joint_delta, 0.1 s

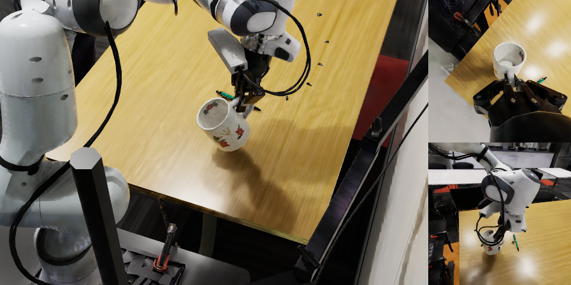R joints 17 22 -41 -115 20 116 14, 502 -169 146, -20 18 -96, 75 66 -4, 19. Camera -474 -453 1120, 64 23 -74, 33 -94 0

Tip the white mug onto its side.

R596335452326369675685481
